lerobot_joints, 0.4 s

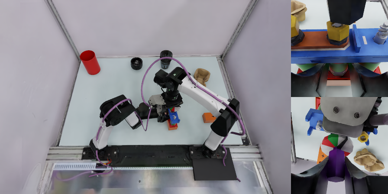R joints 46 99 99 -91 0 -63, 217 -119 213, -1 -1 -100, 94 33 -1, 26. L joints -52 122 38 80 30 3, 222 -110 71, 14 -99 -6, -99 -14 -1, 36. Camera -183 30 969, 51 1 -86, 0 -100 -2
{"right_j1.pos": 46.4, "right_j2.pos": 98.9, "right_j3.pos": 99.2, "right_j4.pos": -91.3, "right_j5.pos": -0.2, "right_j6.pos": -62.8, "right_grip.pos": 29, "left_j1.pos": -52.3, "left_j2.pos": 122.5, "left_j3.pos": 38.1, "left_j4.pos": 79.9, "left_j5.pos": 30.4, "left_j6.pos": 2.6, "left_grip.pos": 41}

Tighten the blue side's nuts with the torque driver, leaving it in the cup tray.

{"right_j1.pos": 45.9, "right_j2.pos": 99.0, "right_j3.pos": 98.6, "right_j4.pos": -89.7, "right_j5.pos": -0.2, "right_j6.pos": -61.0, "right_grip.pos": 15, "left_j1.pos": -52.3, "left_j2.pos": 122.5, "left_j3.pos": 38.1, "left_j4.pos": 79.9, "left_j5.pos": 30.4, "left_j6.pos": 2.6, "left_grip.pos": 23}
